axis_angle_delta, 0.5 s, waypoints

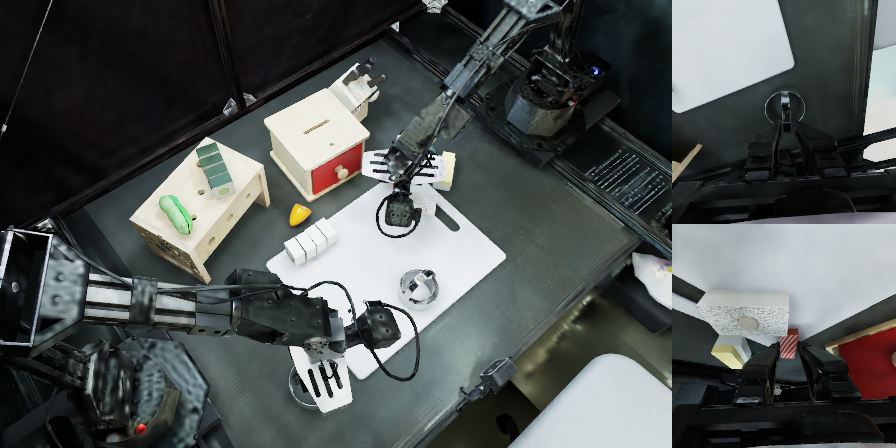R 72 -148 20, 27 -29 -92, 72 69 -1, 24. L -139 238 79, 0 0 -100, -95 32 0, 12. Camera -305 331 833, 39 -33 -86, -63 -77 0

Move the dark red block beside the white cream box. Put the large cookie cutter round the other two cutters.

right position: -0.5 0.0 3.5; rotation: 0.03 -0.01 1.00 4.8; gripper: 1.1
left position: 0.0 -0.1 5.9; gripper: 0.0
